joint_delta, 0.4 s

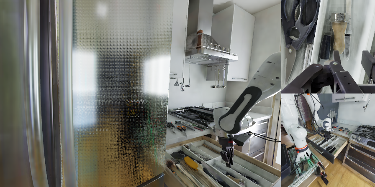R joints 9 3 -10 -153 -6 144 -11, 362 -19 -48, -21 -7 -97, -24 97 -2, 35. Camera -46 730 429, 93 -35 -9, -35 -94 3

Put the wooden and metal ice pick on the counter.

R492550498504504557472499
